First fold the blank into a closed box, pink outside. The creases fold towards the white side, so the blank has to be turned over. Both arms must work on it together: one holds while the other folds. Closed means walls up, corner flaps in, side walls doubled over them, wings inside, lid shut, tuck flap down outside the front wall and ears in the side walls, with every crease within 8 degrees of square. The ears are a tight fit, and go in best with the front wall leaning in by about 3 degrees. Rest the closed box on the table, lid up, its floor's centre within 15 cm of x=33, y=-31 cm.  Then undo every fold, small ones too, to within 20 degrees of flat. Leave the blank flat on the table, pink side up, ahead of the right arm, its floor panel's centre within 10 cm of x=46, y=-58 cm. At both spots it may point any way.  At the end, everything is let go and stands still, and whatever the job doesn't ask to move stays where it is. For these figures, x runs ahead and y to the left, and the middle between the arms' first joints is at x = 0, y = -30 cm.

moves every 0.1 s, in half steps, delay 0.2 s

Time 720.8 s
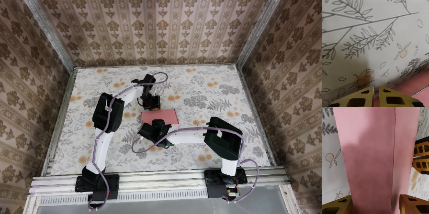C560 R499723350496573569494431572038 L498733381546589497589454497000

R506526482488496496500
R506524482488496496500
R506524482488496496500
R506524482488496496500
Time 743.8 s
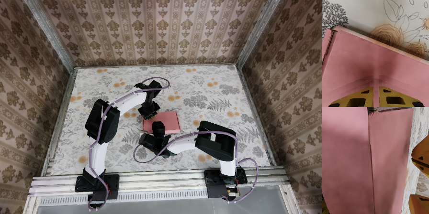C560 R498728349493557582496418557056 L489726363514599499584489553000

R507508498 L500526500
R507508498 L500528500
R507508498 L502528501
R507508498 L501532498
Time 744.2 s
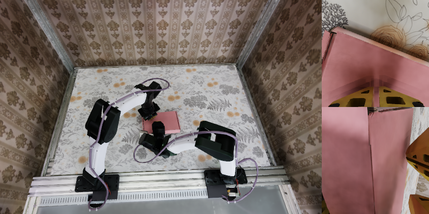C560 R498728349493557582496418557056 L489727363514599499584489553000

R507508498 L501536498
R507508498 L500536497
R507508498 L500536497
R507508498 L501536498
R507508498 L501536498
R507508498 L500536497
R507508498 L500536497
R507508498 L501536498
R507508498 L501536498
R507508498 L501536498
R507508498 L500536497
R507508498 L500544497
R507506498 L500552497
R506506495 L500552497
R506506492 L500552497
R507506488 L500550497
R508506486 L500550497
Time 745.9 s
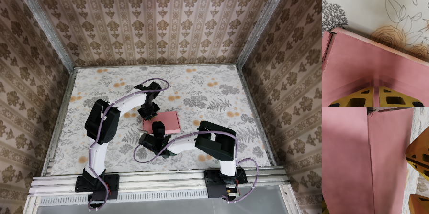C560 R498728349493557582496418557056 L489727363514599500584488553000

R505504484 L500552497
R506504482 L500552497
R504504481 L500550497
R504504478 L500550497
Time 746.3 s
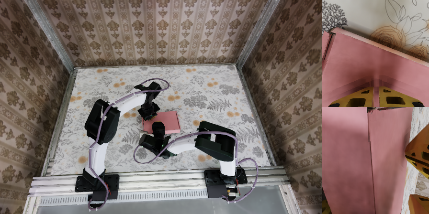C560 R499728348494556583496417556055 L489727363515599500584488553000

R504504478495496496500 L500550497
R504504475495496496500 L500550497
R504506475492496497500 L500550497
R502504474492496497500 L500548497
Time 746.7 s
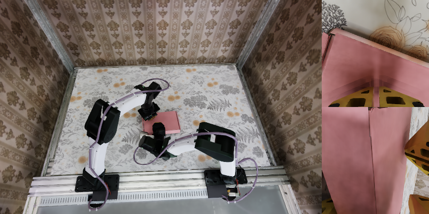C560 R499727347494554584497416554055 L489727363515599501584487553000

R502506477492496497500 L498548496
R501506478492494497500 L498548496
R500506483491494496500 L498548496
R500506483491494496500 L498548496
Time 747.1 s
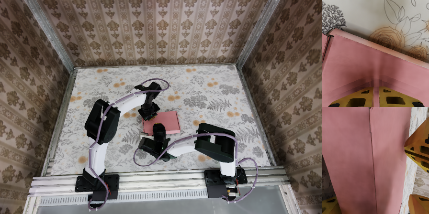C560 R499727346495554584497416554055 L489728363515599501584487553000

R500506483491494496500 L498548496495500504500
R500506483491494496500 L498548496495500504500
R500506483491494496500 L498548496495500504500
R500506483491494496500 L498548496495500504500
R500506483491494496500 L498548496495500504500
R500506483491494496500 L498548496495500504500
R499506484491494496500 L498536496495500504500
R500508487491494496500 L498524496495500504500
R500508487491494496500 L500512497495500504500
R498510489491494496500 L498500499
R499510492491494496495 L500494500
R499510492491494496495 L500490497
R498508493492494497500 L501486496
R498506493492494497500 L499484494
R498506493492494497500 L501486486
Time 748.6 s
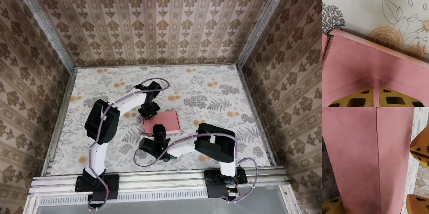C560 R500728346495554584497416554050 L489727363515599500584487554000

R498506493492496497500 L502488474
R498506493492494497500 L502490464
R498506493492496497500 L500490457
R498504496494496498500 L497484470
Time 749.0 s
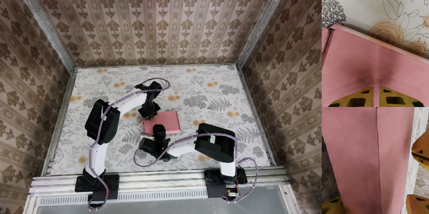C560 R500728346495554584497416554050 L489727361514599499584489553000

R498504496494496498500 L498482486
R498504496494496498500 L498490496
R498504493494496498500 L498496499
R498504493494496498500 L498500499
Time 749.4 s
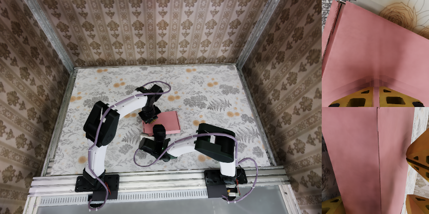C560 R500728346495555584497416554050 L489726357513599498584490554000

R498504493494496498500 L500502503
R498504496494496498500 L500510503
R498504496494496498500 L500518503
R498504496494496498500 L500524500
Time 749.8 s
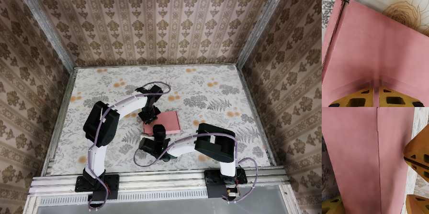C560 R500728346495555584497416554050 L489727357513599498584490554000

R498504493494496498500 L500532500
R498504493494496498500 L500540500
R498504493494496498500 L500548500
R498504496494496498500 L500552500
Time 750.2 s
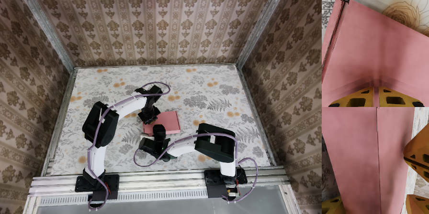C560 R500728346495555584497416554050 L489727357514599499584489554000

R498504496494496498500 L500558500
R499504494494496498500 L500562500
R498504493494496498500 L500566500
R498504493494496498500 L500572500
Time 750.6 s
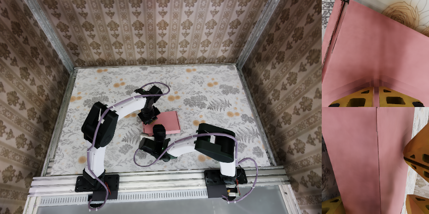C560 R500728346495555584497416554050 L489727357515599500584488554000

R499504494494496498500 L498576499
R498504496494496498500 L500576500
R498504496494496498500 L500576500496500505500
R499504494494496498500 L498576499495500504500
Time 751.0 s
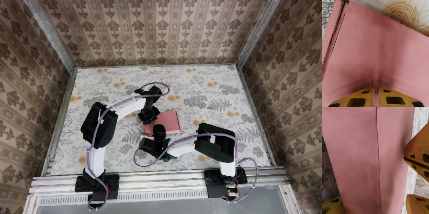C560 R500728346495555584497416554050 L489727357515599501583487554000

R498504493494496498500 L498576499495500504500
R498504493494496498500 L498576499495500504500
R499504494494496498500 L498576499494500505500
R498504496494496498500 L500576500494500505500
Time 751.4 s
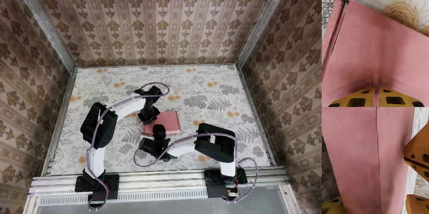C560 R500728346495555584497416554050 L489727357515599501583486554000

R498504496494496498500 L500576500494502505500
R499504494494496498500 L500576500494500505500
R498504493494496498500 L498576499494500505500
R499504492494496498500 L500576500494500505500
R498502489494496498500 L500576500494500505500
R500502487492496497500 L498576499494500505500
R499502484492496497500 L498576499494500505500
R500502483492496497500 L498576499494500505500
R500500480492496497500 L498576499494500505500
R500500477492496497500 L498576499494500505500
R501500476491496496500 L498576499494502505500
R501498473492496497500 L498576499494502505500
R501498473492496497500 L498574499494502505500
R498498476492496497500 L497574498494502505500
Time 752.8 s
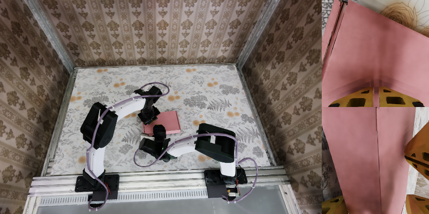C560 R500728345495555583497417555050 L489727357516599502583486554000

R496498479494496498500 L495572496492502507500
R496496482494494498500 L494570495492502507500
R495496484494494498500 L494570495492502507500
R495496484495494496500 L494570495492502507500
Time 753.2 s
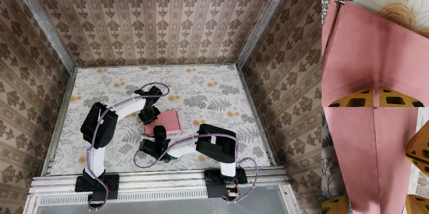C560 R500728344495556583497417556050 L490728357517599502583485554000

R495496484495494496500 L494570495492502507500
R495496484495494496500 L494570495492502507500
R495496484495494496500 L494570495492500507500
R495496484495494496500 L494570495492500507500
R495496484495494496500 L494570495492502507500
R495498486495494496500 L494558495492502507500
R494498488497494498500 L495544496492502507500
R494498488497494498500 L497534498492502507500
R494500491497494498500 L497526498492502507500
R494500491497494498500 L498520499492502507500
R493500492498494499500 L499520502494502508500
R494502495 L499518502495502506500
R494500495504494498500 L500518500495502506500
R494498495506494499500 L498518499495502506500
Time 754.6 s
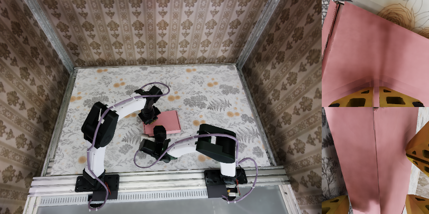C560 R500728344495556583497417556050 L490728358516599501583486554000

R495498496510496500500 L498518499495502506500
R494498498511496498500 L498516499495502504500
R494498498513496500500 L498516499
R496498499514496498500 L498516499
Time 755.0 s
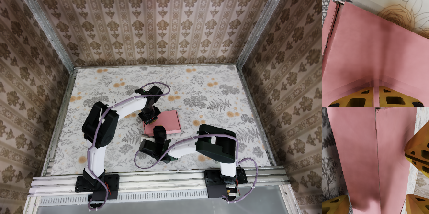C560 R500728344494554584496416554050 L490728358515599501583487554000

R496496499517498498500 L498514499
R496496499518498499500 L498514499
R497496500518500499500 L498514499
R496496502518500499500 L498514499
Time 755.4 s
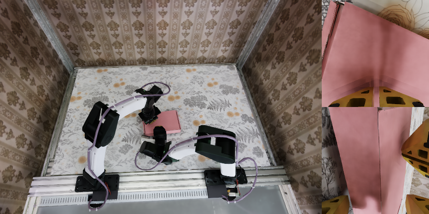C560 R500727343493549587496413549050 L490727358515599501583487554000

R496496502518500499500 L500514497
R498498503517500500500 L500514497
R496498505519500502500 L500514497
R496498505519500502500 L500514497
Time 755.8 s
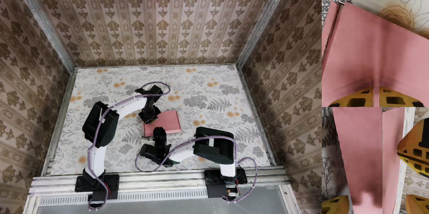C560 R500727343493543590495410543050 L490727358515599501583487554000

R495496504519502502496 L500512497
R496498502519502502500 L500514497
R495496504519502502500 L500514497
R496494505519502504500 L500514497
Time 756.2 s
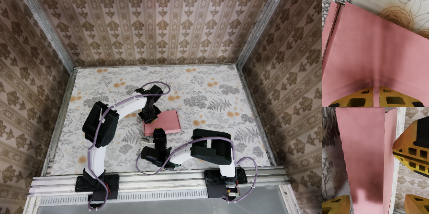C560 R500726342492536593495407535045 L490727358514599501583487554000

R496496505515500504500 L499516494
R496496505509500502500 L499516494
R495498506 L499516494
R497498508 L499516494
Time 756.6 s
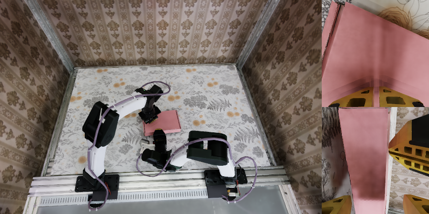C560 R500726342491529595496404529045 L490727358514599501583487554000

R497498508 L499516494
R498498506 L499516494
R498498506 L499516494
R498500506 L499516494
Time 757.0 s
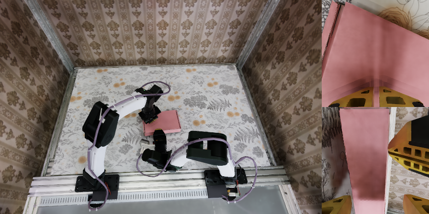C560 R500726342491529595495404529045 L490727358514599501583487554000

R498498506 L499516494
R498498506 L499516494
R498500506 L499516494
R498500506 L499516494
R498498506 L499516494
R498498506 L499516494
R498498506 L499516494
R498498506 L499516494
R498500506 L499516494
R498498506 L499516494
R498500506 L499508494
R498500503 L501500496
L501492496
L501484496
R499500502 L501484488
R497500500 L503484482
L504486475
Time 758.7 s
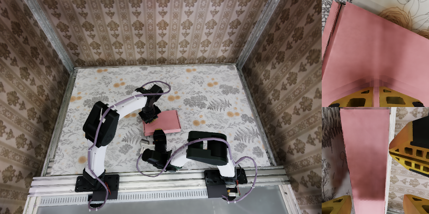C560 R500726342491529595495404529045 L490726358514599501583488554000

L503486470
L499486474
L496486479
L495488484
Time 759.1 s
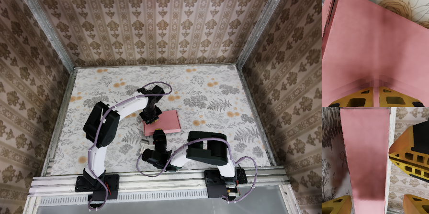C560 R500726342491529595495404529045 L491726356513599500584489553000

L495492484
L495496484
L495502484
L495508484
L495516484
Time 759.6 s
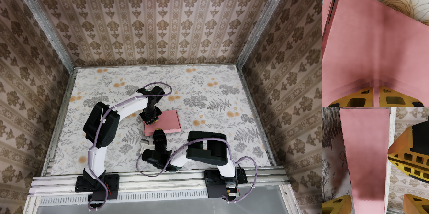C560 R500726342491529595495404529045 L491726356513599500584489553000

L495522484
L495530484
L495536484
L495544484
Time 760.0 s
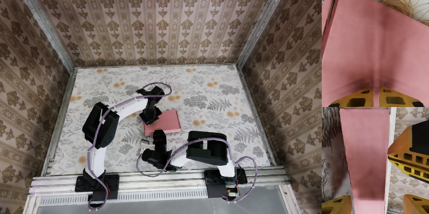C560 R500726342491529595495404529045 L491726356514599501584487553000

L493550480493500502500
L494554481492500504500
L492558481492500504500
L493564480492500504500
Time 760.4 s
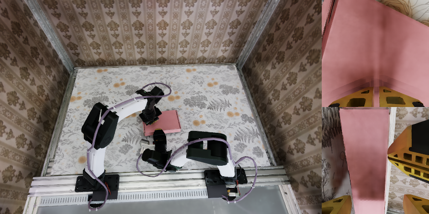C560 R500726342491529595495404529045 L491726356515599502584486553000

L493568480492500504500
L492570481491500506500
L492570481491500506500
L493570480491500506500
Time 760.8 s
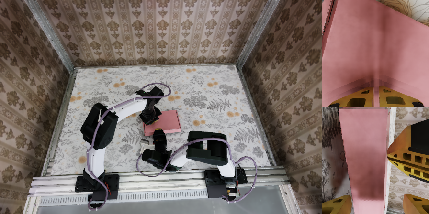C560 R500726342491529595495404529045 L491727356516599503584485553000

L493570480491500506500
L492570481490500507500
L492570481490500507500
L492570481490500507500
L493570480490500507500
L493570480490500507500
L492570481490500507500
L492570481490500507500
R500500500 L492570481490500507500
R501500498 L493570480490500507500
R500500497 L492570481490500507500
R501500496 L492570481490500507500
R500500493 L493570480490500507500
R500500493 L493570480490500507500
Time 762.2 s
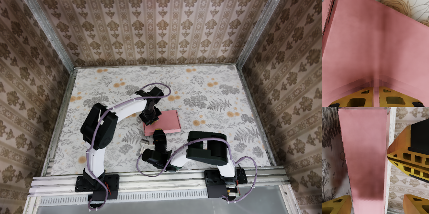C560 R500726342491529595496404529045 L491727356516599504583485553000

R500500490 L492570481490500507500
R500500487 L492570481490500507500
R500498487 L492570481490500507500
R499498484 L492570481490500507500
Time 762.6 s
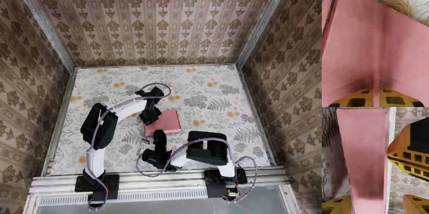C560 R500726342491529595497404529045 L491727356516599504583484553000

R499498482 L492570481490500507500
R499498482 L492570481490500507500
R499498482 L490570480490500507500
R498498483 L490570480490502507500
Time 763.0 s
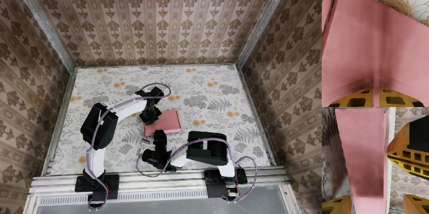C560 R500726342492529595498404529045 L491727356516599504583484553000

R497498488 L492554484491500506500
R498500493 L490552480490500507500
R496500495 L490554480490500507500
R496500495 L489554482490500507500
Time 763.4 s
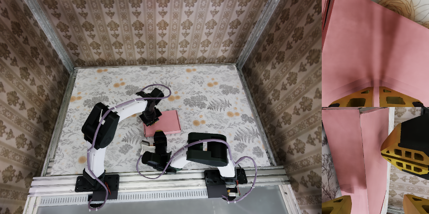C560 R500726340492528596497404527045 L491729356516599503583485553000

R496500495 L489554482490500507500
R496500495 L490554480490500507500
R496500495 L490554480490500507500
R496500495 L490554480490500507500
R499498492500498500500 L491540486490500507500
R501496488497496500500 L494528491490500507500
R505494484496494499500 L496514495490500507500
R507492480494492498500 L502502501491500506500
R506490479491490498500 L500494500495500504500
R504488481492490501500 L502486501
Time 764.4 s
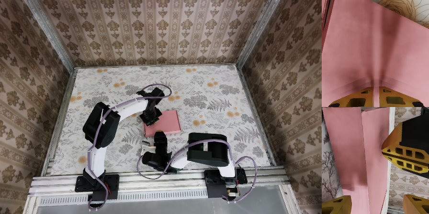C560 R501726339491529595496404528045 L491729356514599501584488554000

R503488490483492500500 L500476500
R500490497474496501500 L500468500
R499490504469498501500 L509472524502512491500
R497488508465500503500 L517478548508524483500
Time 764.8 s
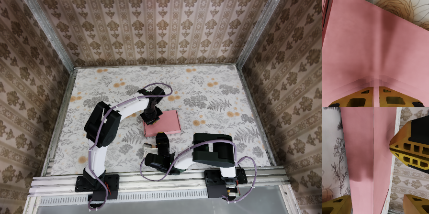C560 R503726337488534593491406533045 L492728357514599500584488554000

R496488512464502505507 L525484567511534476500
R496484512464504505507 L529490577512540471500
R496484512465504503508 L534490584514544465500
R497484510463502502500 L542484587516546462500
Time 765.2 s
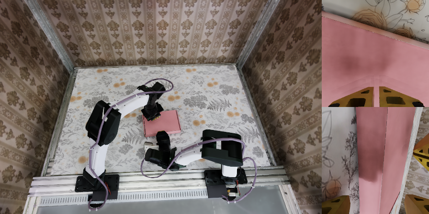C560 R504727338489552584488415551051 L494725364519598502588482544000

R497482510465502503506 L543486570518544463500
R497480510465502503500 L539490552518540466500
R496480512466504505505 L535496537517536468500
R492480514466504505500 L536498535519534469500
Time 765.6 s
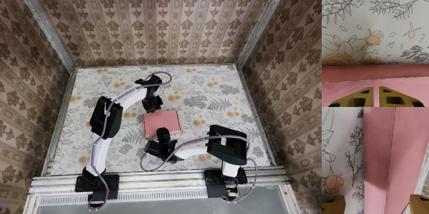C560 R505729339492568573485427567059 L497726375532595503591469527000

R492478517468502506506 L528498529515524474500
R492478517469502504500 L520498523510518480500
R494480518470500503505 L515506514506512485500
R494482518470500503500 L511516508504508488500
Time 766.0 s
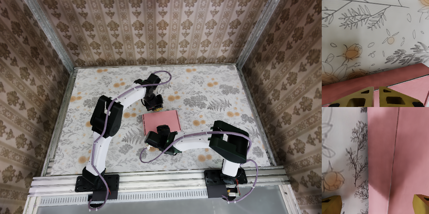C560 R506730341494579561486439578064 L500726377539592504591461516000

R490482520470498503505 L510524507504506488500
R485482524472498504500 L509530504503506490500
R479482522482498504505 L509532504501506488500
R477478518494498505500 L511528506503506490500
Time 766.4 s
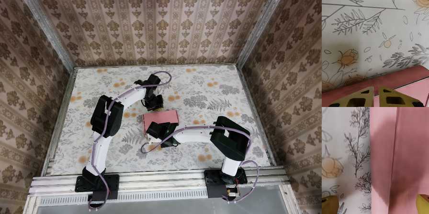C560 R509731342497590543486457589071 L501729378541591504590459514000

R478476513501496506500 L511522506503506490500
R478480516504498508500 L511514506503506490500
R477486518506498509500 L509510504502506491500
R477490520507498508500 L508508503502506491500
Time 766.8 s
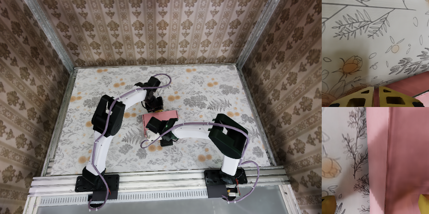C560 R509731342498592538485462591074 L501732378541591505590458513000

R476494522507498508500 L507506500502506491500
R479496522507498508500 L507504500502506491500
R480496520505500506500 L507504500502506491500
R480496520505500506500 L506502502500504493500
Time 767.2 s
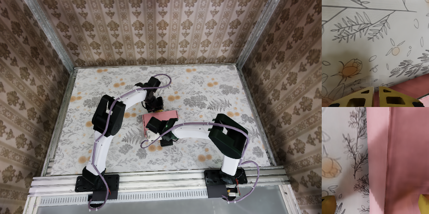C560 R509731342498592538485462591074 L501733378542591505590458513000

R480496520505500506500 L503500502500502493500
R480494520507500508500
R480494520507500508500
R480496520505500506500
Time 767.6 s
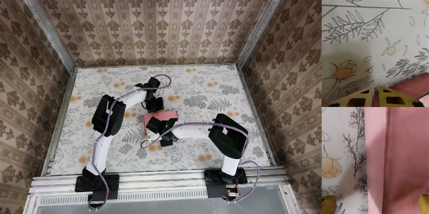C560 R509731342498592538484462591074 L502733378545589504589455511000

R480496520505500506500
R480494520507500508500
R480496520505500506500
R480496520505500506500
R480496520505500506500
R480486520507500508500
R480478520505500506500
R480480520505500506500
R479480522507500508500
R477478520507500508500
R477478520507500508500
R477478520507500508500
R479478522507500508500
R480480520507500508500
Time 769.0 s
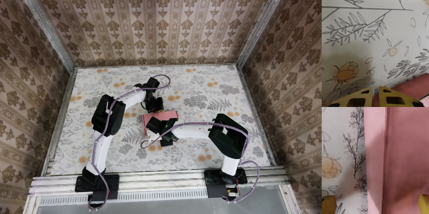C560 R508731342498593538484462591074 L502733378546589504588454511000

R484482518507500508500
R488486513505502506500
R494490508
R492492507
